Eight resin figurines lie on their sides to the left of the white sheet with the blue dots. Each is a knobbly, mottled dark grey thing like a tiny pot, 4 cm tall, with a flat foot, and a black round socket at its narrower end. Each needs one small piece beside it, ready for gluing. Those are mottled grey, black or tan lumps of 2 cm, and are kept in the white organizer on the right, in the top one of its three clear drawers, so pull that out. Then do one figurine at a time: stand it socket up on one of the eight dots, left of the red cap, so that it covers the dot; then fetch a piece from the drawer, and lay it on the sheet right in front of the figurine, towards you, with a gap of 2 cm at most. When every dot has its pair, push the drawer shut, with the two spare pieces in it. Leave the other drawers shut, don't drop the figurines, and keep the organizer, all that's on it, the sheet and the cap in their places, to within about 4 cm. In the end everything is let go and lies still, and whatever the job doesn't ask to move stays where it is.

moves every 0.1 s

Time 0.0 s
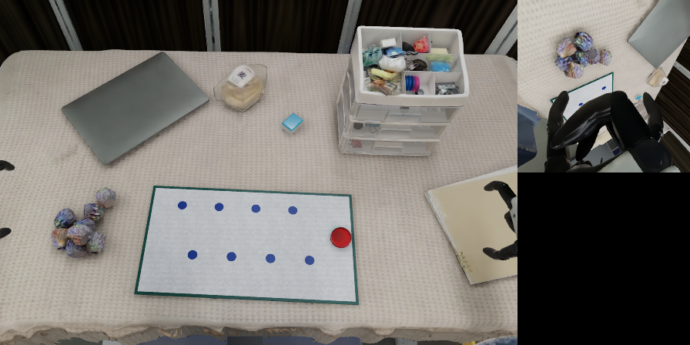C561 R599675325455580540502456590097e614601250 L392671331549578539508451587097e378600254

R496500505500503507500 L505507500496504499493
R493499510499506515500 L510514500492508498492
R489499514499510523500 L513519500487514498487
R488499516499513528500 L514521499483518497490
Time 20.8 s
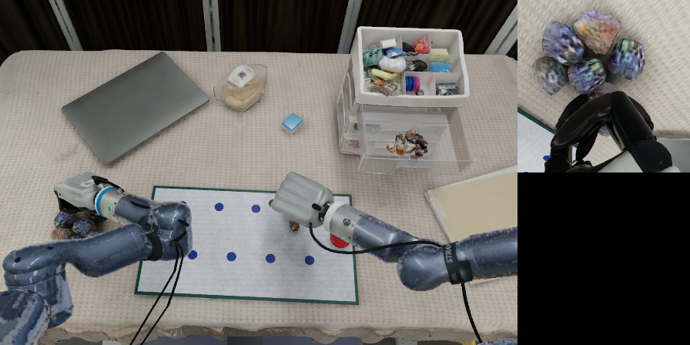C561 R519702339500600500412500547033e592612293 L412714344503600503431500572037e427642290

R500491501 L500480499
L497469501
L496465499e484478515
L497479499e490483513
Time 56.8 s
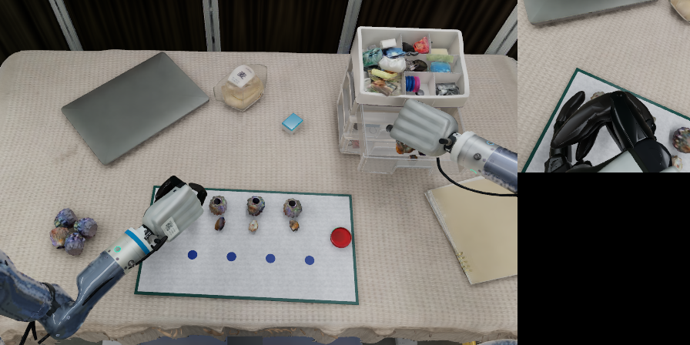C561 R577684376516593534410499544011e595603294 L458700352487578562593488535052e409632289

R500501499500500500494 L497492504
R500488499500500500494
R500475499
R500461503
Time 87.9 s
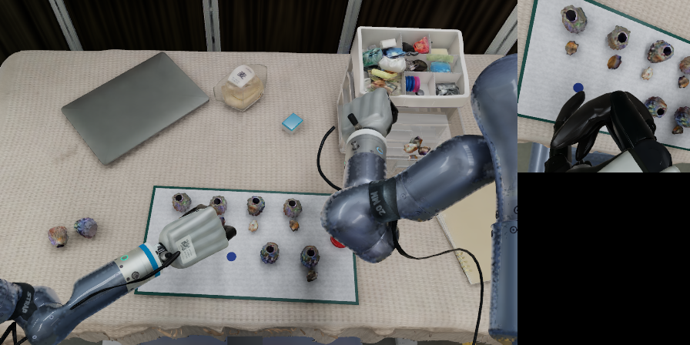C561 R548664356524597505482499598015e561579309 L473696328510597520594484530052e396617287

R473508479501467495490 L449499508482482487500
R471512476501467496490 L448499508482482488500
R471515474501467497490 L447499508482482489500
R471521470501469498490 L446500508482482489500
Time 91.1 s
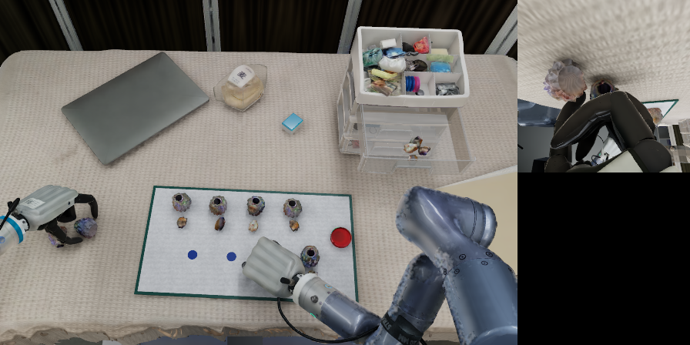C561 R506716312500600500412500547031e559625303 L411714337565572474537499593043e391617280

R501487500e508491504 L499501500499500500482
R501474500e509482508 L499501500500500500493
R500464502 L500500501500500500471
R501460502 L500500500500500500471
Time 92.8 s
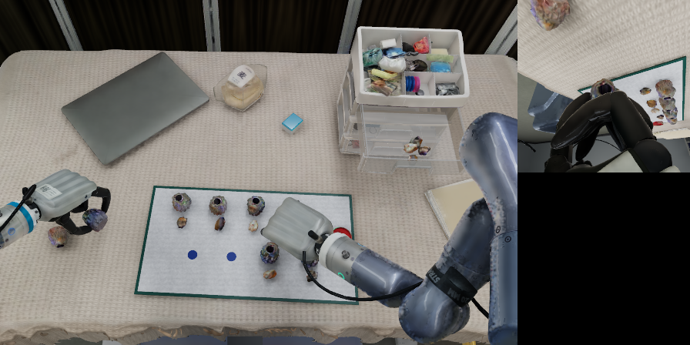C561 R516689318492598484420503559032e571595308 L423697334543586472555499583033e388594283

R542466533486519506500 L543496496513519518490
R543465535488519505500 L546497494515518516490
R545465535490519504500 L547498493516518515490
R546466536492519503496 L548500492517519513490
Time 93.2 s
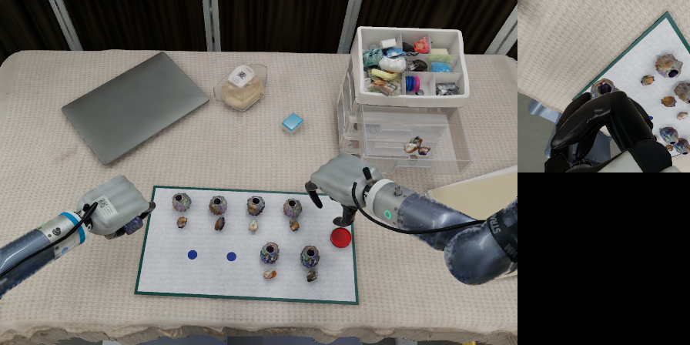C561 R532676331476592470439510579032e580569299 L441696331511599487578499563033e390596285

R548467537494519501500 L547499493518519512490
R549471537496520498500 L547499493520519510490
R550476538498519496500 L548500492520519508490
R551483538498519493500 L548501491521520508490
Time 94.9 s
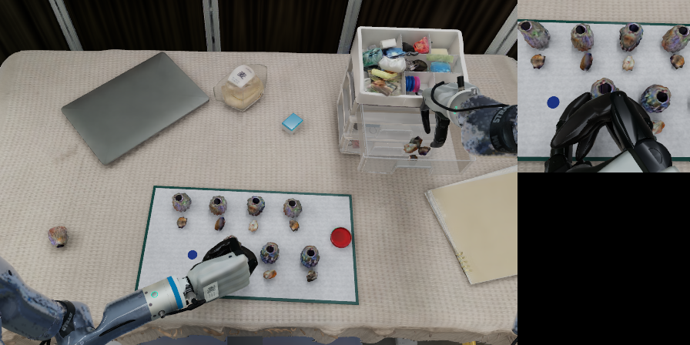C561 R581673367483596476498524597032e568563301 L487707324505579561600497497034e410635286

R500515499500510500500 L500508501508507502490
R499521498499508500500 L501509500509509502490
R499521500499506500500 L502508500508509501490
R500516500500503500500 L502507500505505501490
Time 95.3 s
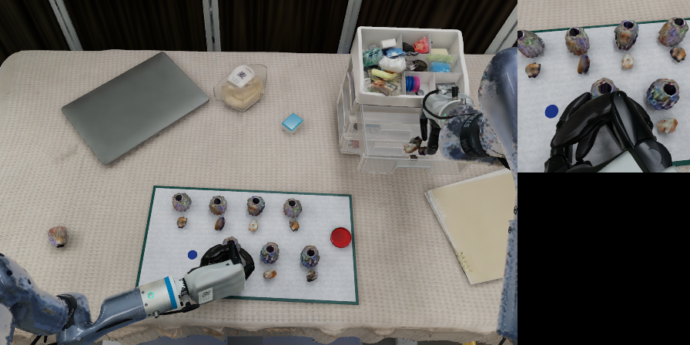C561 R581680367480595478510524596032e561569306 L486711325510572569599501485034e414640285

R499512499 L502506500
R500508499500500500491 L502504499500501500530
R500506499499500500491 L501501500500500500530
R500504500500500500487 L501499500500500500523
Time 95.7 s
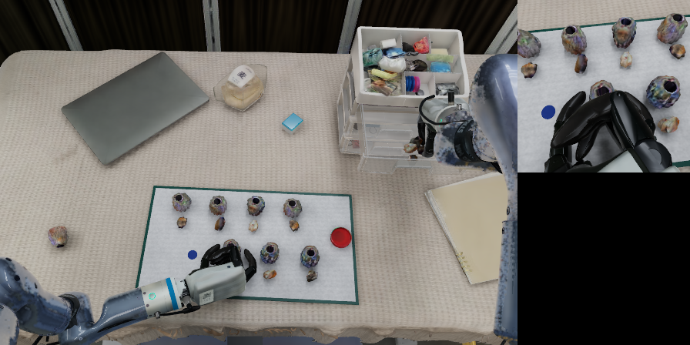C561 R581683367480596478510524597021e560571307 L487712324510571569599501484050e416641285

R500504499500500500492 L500499500500500500506
R500503499499500500494 L499488502
R499503498 L499476502
R500503498499500500489 L498467503
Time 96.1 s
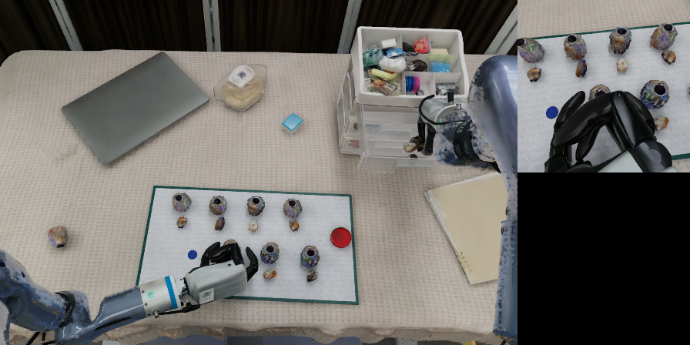C561 R581683367480596479510524597016e560572307 L487708324511571570599501484051e413637287

R500503497499500500489 L498465503
R500490497499500500489 L498479503
R500476497 L498494502e494495499
R500462502
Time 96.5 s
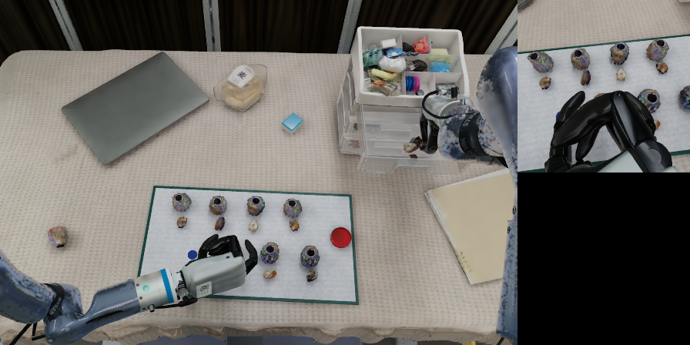C561 R581678366480595477510525596016e560567305 L487699324510571570599501484051e408630290

R500457503
R500473501
R501490501
hold
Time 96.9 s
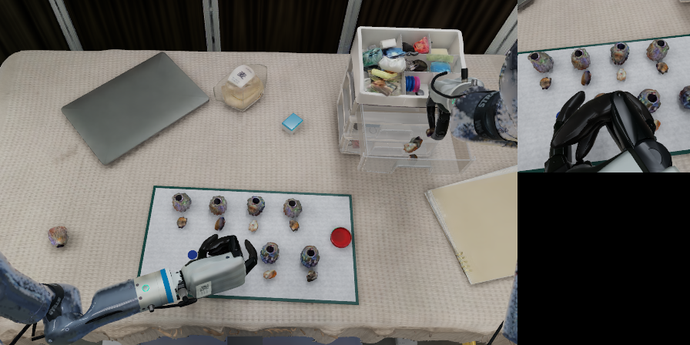C561 R581669367480595478510525596016e560559301 L487699324510571570599501484051e407629290

hold
hold
R493490496501499501490 L494495504496495501500
R486480492501498501490 L489491508493489503500
R468482484503492505490 L485492512488481505500
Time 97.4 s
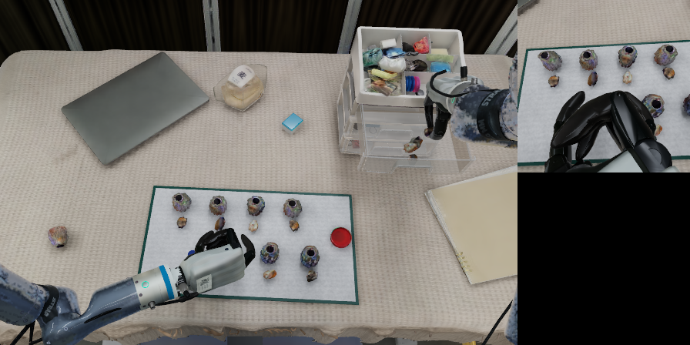C561 R576665364479595478507524597016e560556298 L484696326501576565600503495051e404626290

R453489475504487509490 L483498511483476506500
R445496468503484511490 L484500509480472505500
R444498469503482511490 L485502508478470503500
R443503468503481510490 L488503506477469499500
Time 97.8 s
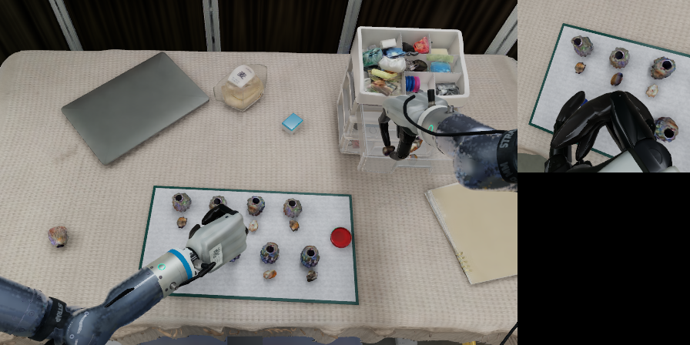C561 R554664351471593476480519596016e569552293 L478695331474589538594514532051e401625287

R444506468502480509490 L489503505477469498500
R444512467502480506490 L491502505479469496500
R444517467503479504490 L491501505481469494500
R444524467503478502490 L490502505482469493500
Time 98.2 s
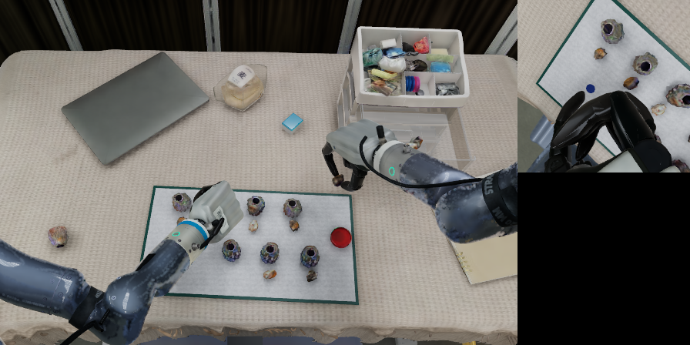C561 R532669339473592471451512586016e570559297 L473695334472596499573522565051e409629292

R446528468504478500490 L490501506483469492500
R446532468506479498490 L490501506485468490500
R447533468508479497490 L490500506487468489500
R447533467510478496490 L490501505489468488500
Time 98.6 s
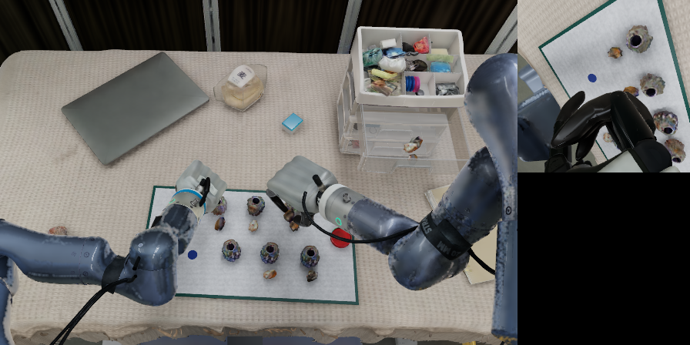C561 R511681327487596476427507568016e558577308 L468695337495596471541529587052e415632294

R448533468512478495490 L491501506490468487500
R449535469513479496490 L490501506492469486500
R451537469514480496490 L489500506495468486500e503504498
R461540474511485497490 L488502505497468486500e502504497
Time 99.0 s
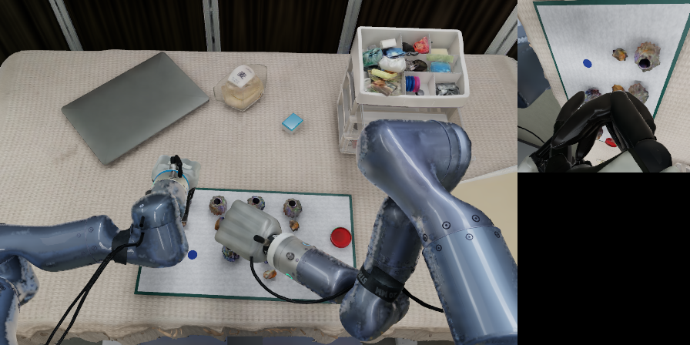C561 R492695317499600494411501545016e541600310 L464695340530590468504532595052e417635292

R470543478508489499490 L488501506498468487500
R484540488504494499490 L488501505500468487500
R494536492501497499490 L487501505503467487500
R499519498 L486502504505467489500e503508494
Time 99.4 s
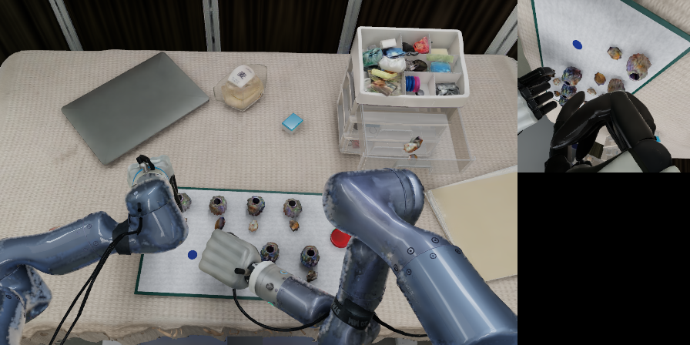C561 R486709313500600500408500538016e535616306 L459695343558581493465532588052e419639289

R500507497 L485502504506467490500e504505497
Re508503501 L485501503508469493500
Re510503501 L485501503509468494500
L485502501510468496500
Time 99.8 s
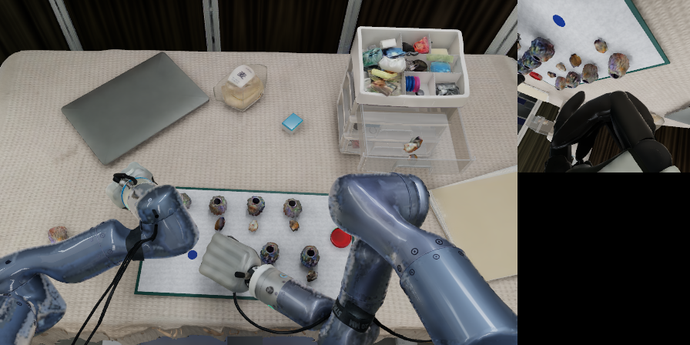C561 R486710312500600500407500538016e537617306 L453696345561572533431528567052e424643287

L484502501511467498500e519504503
L486501499512468500500e523500508
L486501497511470503500
L486501496510469504500
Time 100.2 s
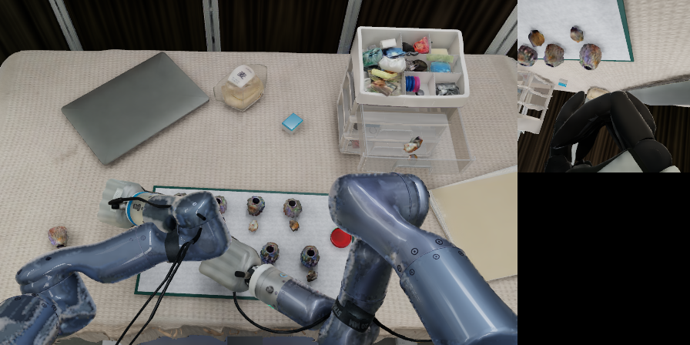C561 R486710312500600500407500538016e537617306 L445696346535562570407519530052e434644289

L487501496510468506500
Re508502501 L487501494509468508500
Re509502501 L487501492507470509500
L481500486506471510500
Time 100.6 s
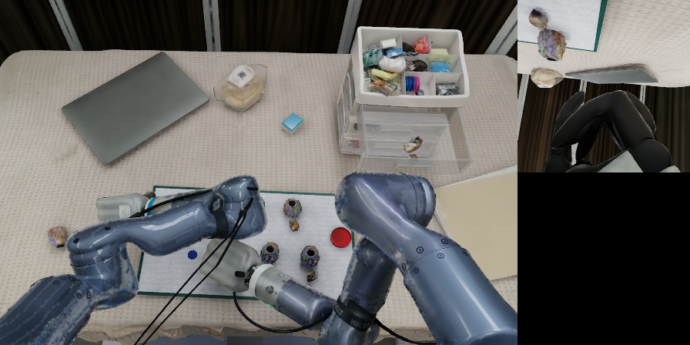C561 R486710312500600500407500538016e539618306 L437696344489551586401507484052e448638296

L475501482505472511500
L464501471501485506500
L457500463500497501500
L444500456499497502500
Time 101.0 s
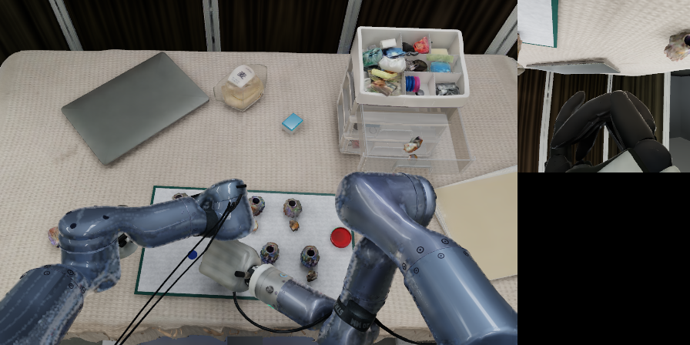C561 R486710312500600500407500538016e539618306 L423696333470544585406502466052e443634299

L449501458495499502500
L464502470497500500500
Re508502501 L470502476
Re508502501 L484502488
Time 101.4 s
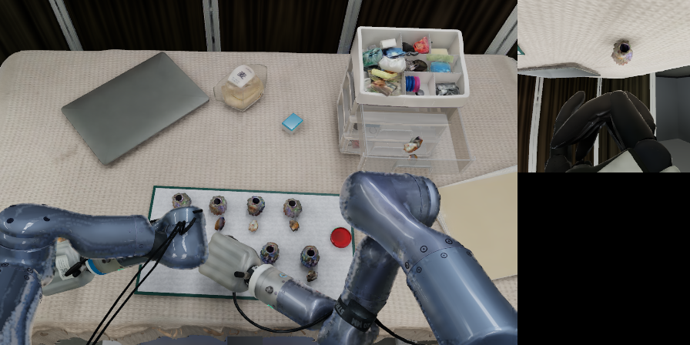C561 R486710312500600500407500538016e540618306 L409696321470546583406501465052e427632299

L494501496e498496502
Le502496504
hold
hold
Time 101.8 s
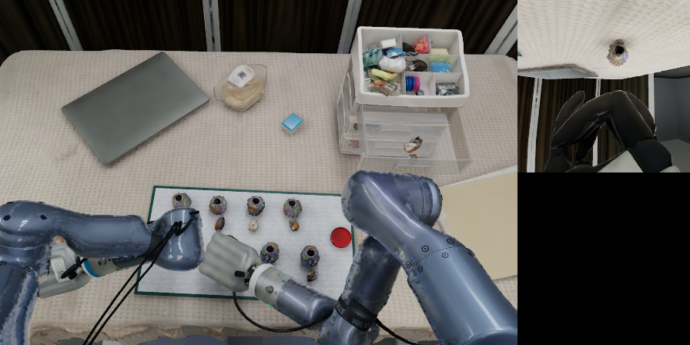C561 R486710312500600500407500538016e541618306 L408697321470547583406501465052e426631299

hold
hold
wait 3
L493500506
L485500514
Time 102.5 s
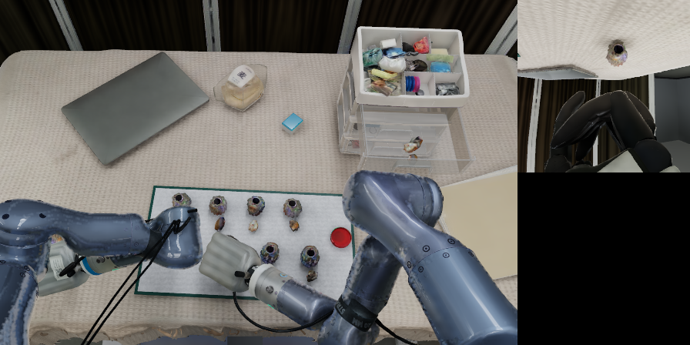C561 R486710312500600500407500538016e541618306 L406697322470547583406500466052e425630300

L476504523
L472510527e498486508
L480523519e508498504
L492534510
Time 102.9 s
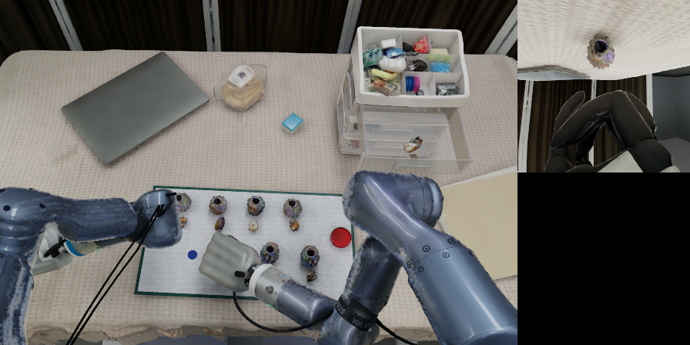C561 R486710312500600500407500538016e541618306 L397703331468546583406500465052e425627301

L501536502
Re507502500 L502530501
R499507500e508508498 L502521500
R500514500 L503515499
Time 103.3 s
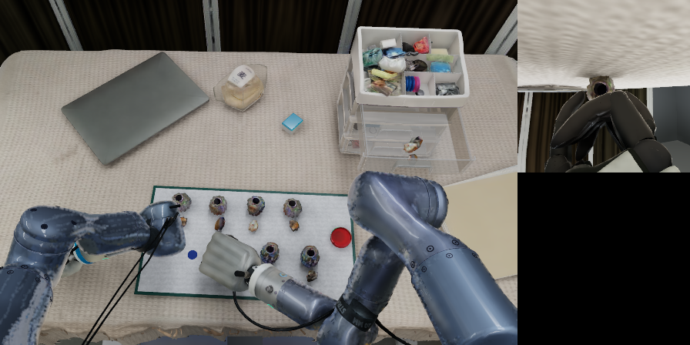C561 R486712313500600500408500538016e543620306 L397713331469546583406500465052e431633299

R500515498 L502507500500501501481
R500512498 L502503500499501500481
R500506498500500500527 L502501500499501500482
R500502498500500500527 L501501500500500500493
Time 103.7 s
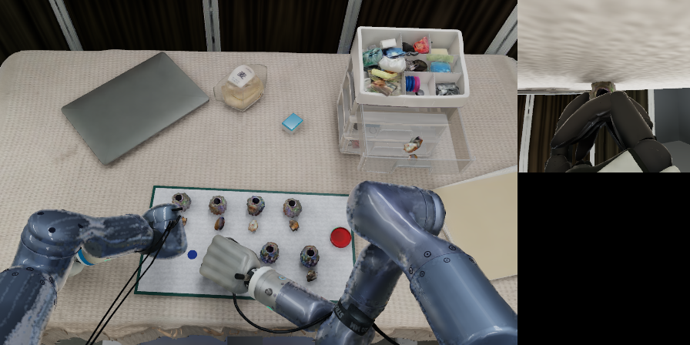C561 R486715313500600500408500538023e543623305 L397715331469547583406500465034e433634298

R501502498499500500518 L501501500500500500470
R501501499500500500505e508502500 L502502500500500500471
R501488500e510493505 L501490500500500500471
R500474500 L501479500
